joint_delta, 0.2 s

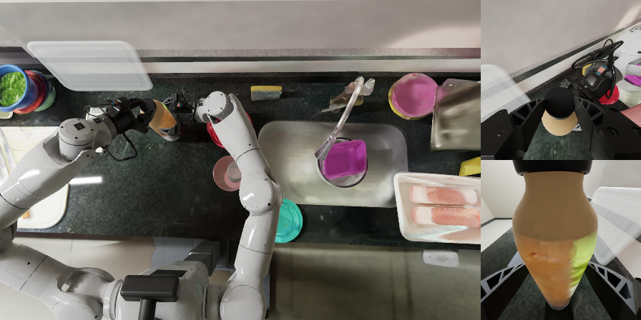R joints 2 -77 -24 -43 86 -2 61, 560 96 185, -2 90 -43, 100 2 0, 83. L joints -37 -38 26 -100 -117 40 11, 560 113 307, 63 -42 -65, -57 -82 -2, 49. Camera 242 -198 1173, 17 1 -98, 3 -100 -1

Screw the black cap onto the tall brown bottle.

R499499501502501501501486 L513500503557629512309486
